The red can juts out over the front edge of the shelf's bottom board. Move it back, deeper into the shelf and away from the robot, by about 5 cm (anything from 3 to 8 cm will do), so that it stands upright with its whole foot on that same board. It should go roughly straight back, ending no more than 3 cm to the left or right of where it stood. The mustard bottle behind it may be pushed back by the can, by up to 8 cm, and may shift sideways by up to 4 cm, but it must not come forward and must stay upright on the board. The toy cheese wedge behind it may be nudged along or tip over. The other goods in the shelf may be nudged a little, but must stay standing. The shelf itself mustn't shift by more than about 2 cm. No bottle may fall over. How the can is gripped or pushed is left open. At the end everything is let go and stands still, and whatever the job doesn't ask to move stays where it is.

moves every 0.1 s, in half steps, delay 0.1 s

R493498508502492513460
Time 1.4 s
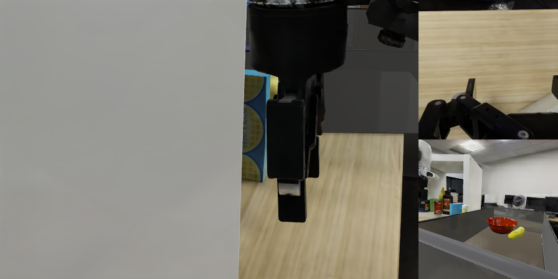C524 R521573380507599492474494404087e633481368

R489494515501482528460
R484492522503474541460
R491490527503472547460
R498488525504470552460
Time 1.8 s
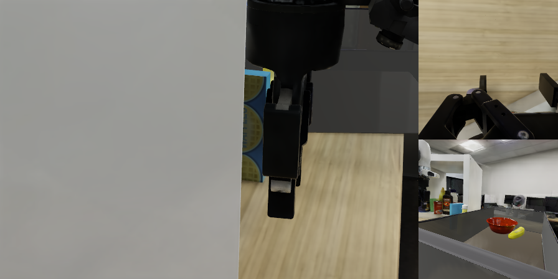C524 R517572382497600493481492402058e635481368

R499486521503468554462
R501486517503468554472
R499488515503466554482
R496488511501466553492
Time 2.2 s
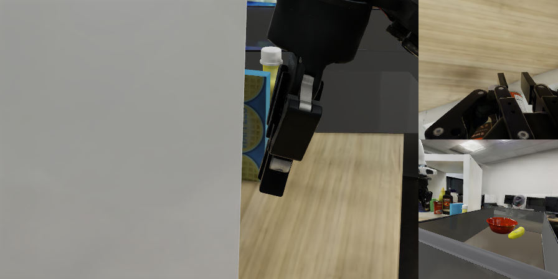C524 R514570388475596493497492400019e646485369

R495488509500468551500
R499492502499476540500
R500492500501478536500
R498490499501478534500
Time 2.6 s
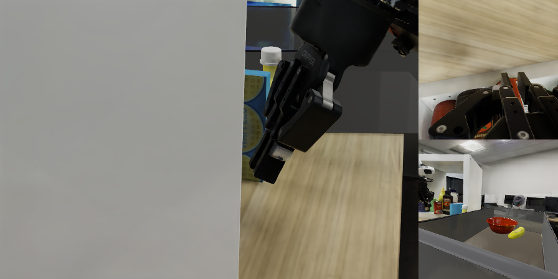C524 R513569391456589490512495401015e655490373

R496488501501478536500
R496490499499482529500
R497490497499482529500
R497488497499482527500
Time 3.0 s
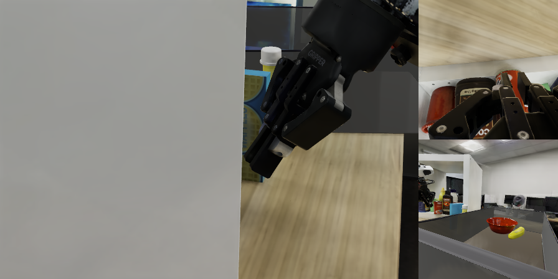C524 R511569393446583487520498402015e660492377

R497490495499486523500
R501492492499490516500
R501492490500494513500
R501492490501496511500
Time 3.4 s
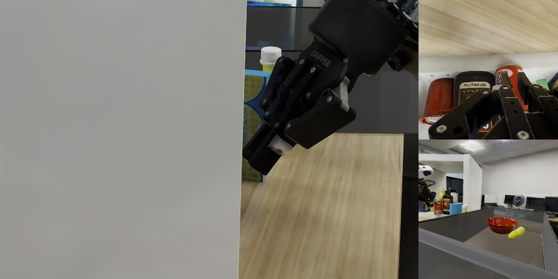C524 R511568394441579484525499403015e662494380

R501494492499496508500
R501494492499496508500
R501496492500496506500
R502496494
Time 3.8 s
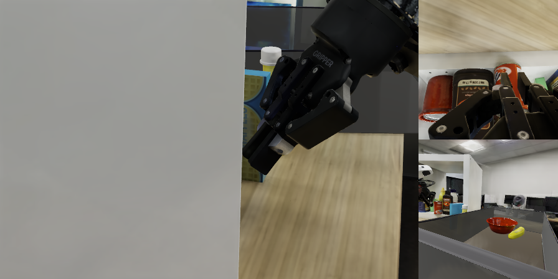C524 R511568393439578484526500403015e663495381

R501498496
hold
hold
hold
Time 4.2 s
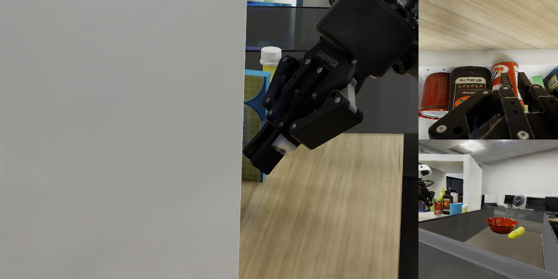C524 R511567392438576483527500404015e664496381

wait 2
R481512494
R465524486500502500500
R449532481500504500500
R443538481
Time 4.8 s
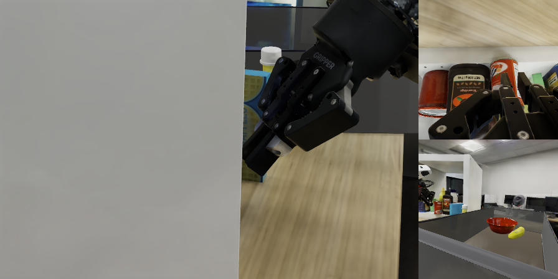C524 R509568391436575483527501404015e662495383

R442534485
R441526488499504496500
R437514492499504496500
R435504493
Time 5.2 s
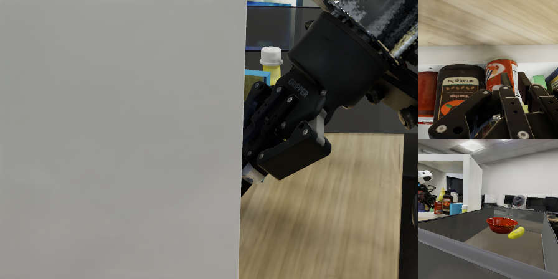C524 R503572387436575483527501404015e653490387

R435502493
R437502494
R447502495499504496500
R453502497499504496500
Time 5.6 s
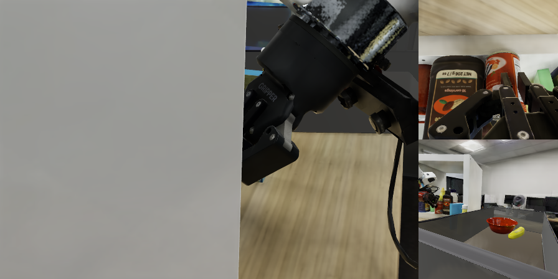C524 R496572385436575483527501404015e644486389

R457502496
R460500495
R460500495
R462498494
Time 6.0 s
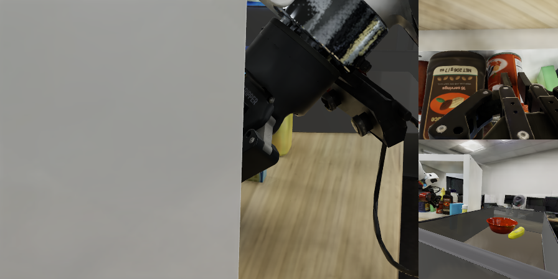C524 R493573385436575483527500404015e639484389

R462498494
R463498492
R465498492
R468498496
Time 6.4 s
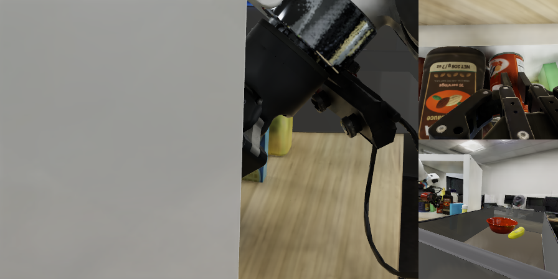C524 R490573384436575483527500404015e637483390

R471498499
R475498500
R477498501
R478498501
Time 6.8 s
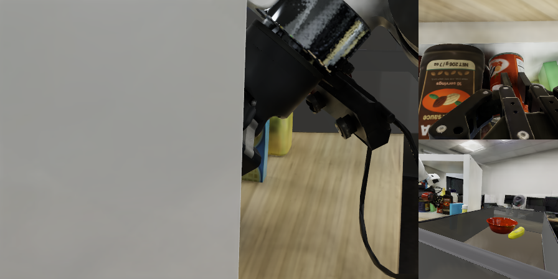C524 R489573383436575482527500404015e635483390

R478498501
R480498502
R485498501
R491498503
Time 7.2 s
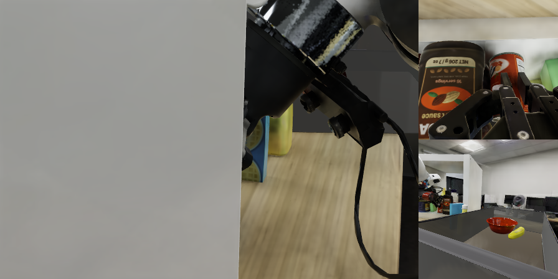C524 R488573383437576483526500403015e633482389

R495498503
hold
hold
R504498499
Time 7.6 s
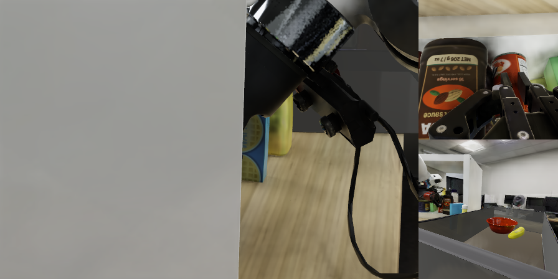C524 R486573384437576484525500403015e632482389

R504498499
R530494506
R557490513
R587470519
R613454521
R626432515500498500540
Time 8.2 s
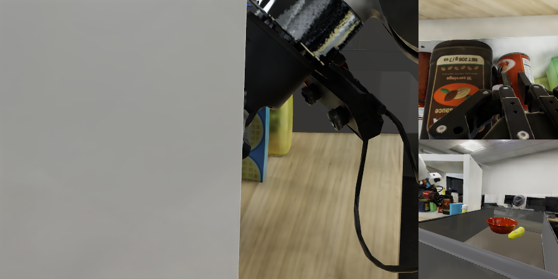C524 R489571386436576485523500403015e637483387

R627416511500496500540
R611422503500496500540
R593436500500496500540
R567468495501498498540
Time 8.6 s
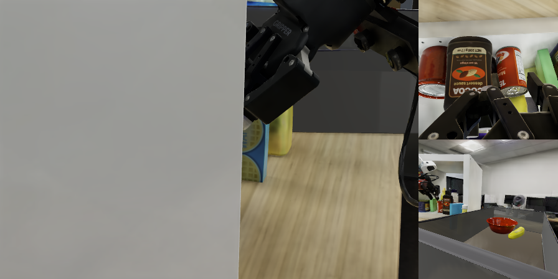C524 R501558390435575484524499403042e656491383

R549496493503498497540
R536514493504498493531
R531522496504498493522
R528522497504498493512
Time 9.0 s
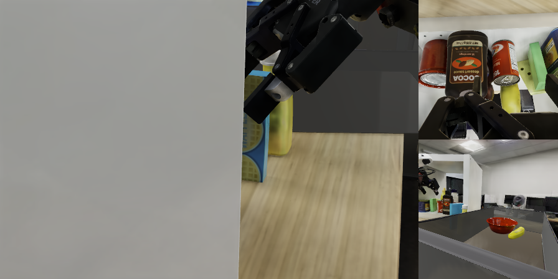C524 R505553389434573483524499403080e663495381

R528520499504500493500
R523514499504500495500
R517506499
R511500499
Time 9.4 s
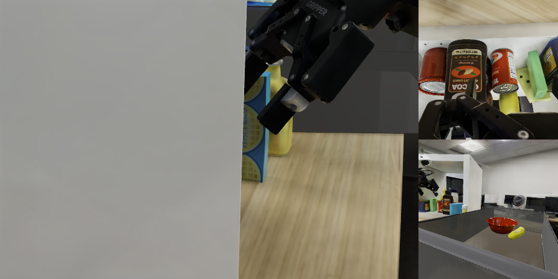C524 R507555389436575484525500403087e664496380

R504498499
hold
hold
hold
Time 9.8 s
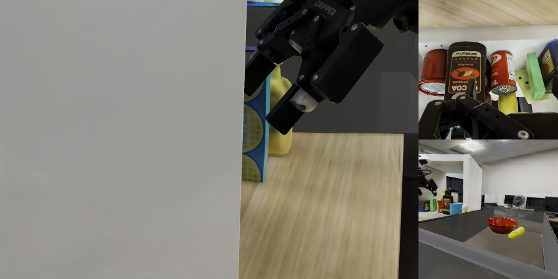C524 R509555389436575484525500403087e666497379

hold
hold
hold
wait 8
R496498499
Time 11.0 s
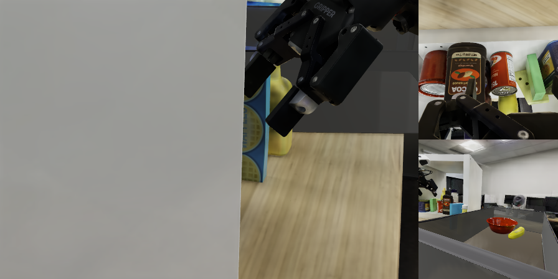C524 R509556389437576484525500403087e666497379

R496496499
R496496499
R498496499
hold
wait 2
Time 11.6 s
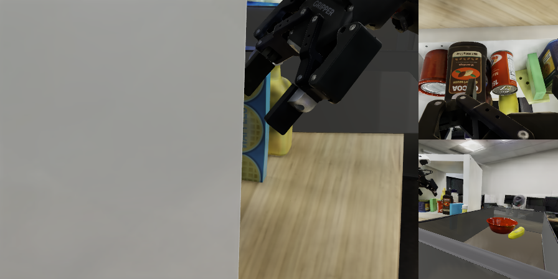C524 R509555389436576484525500403087e665497379

hold
hold
hold
hold
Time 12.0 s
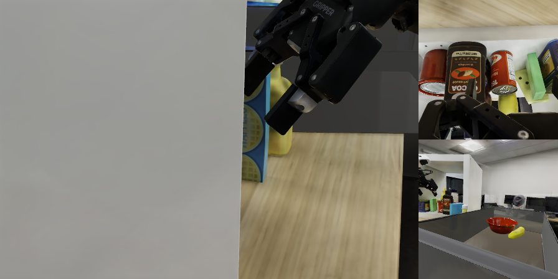C524 R509555389437576484525500403087e665497379

hold
hold
hold
hold
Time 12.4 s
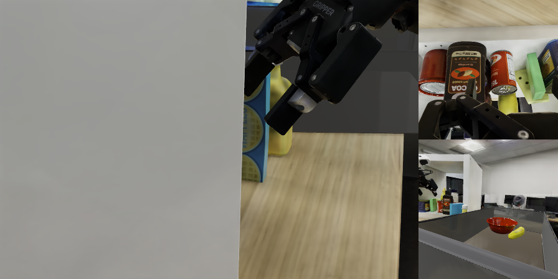C524 R509555389437576484525500403087e665497379

done
